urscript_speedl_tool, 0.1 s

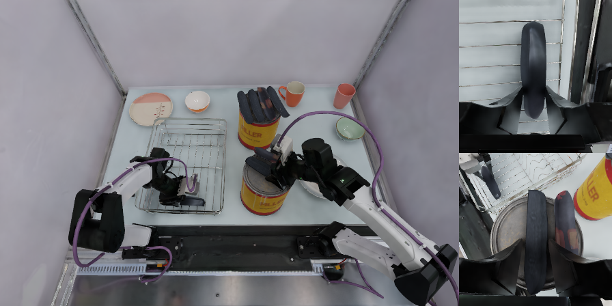R 119 736 372, -72 53 45, 54 2 84, 47. L -212 909 347, 49 87 -9, -7 -7 -100, 38. Camera 953, -2 86 52, 100 2 0

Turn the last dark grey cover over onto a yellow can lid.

speedl(in_tool([0.055, -0.001, -0.036, 0.01, -0.02, 0.01]), a=5) # right
rq_move(123) # right
speedl(in_tool([0.067, 0.002, -0.118, -0.04, 0.00, -0.04]), a=5) # left
rq_move(185) # left
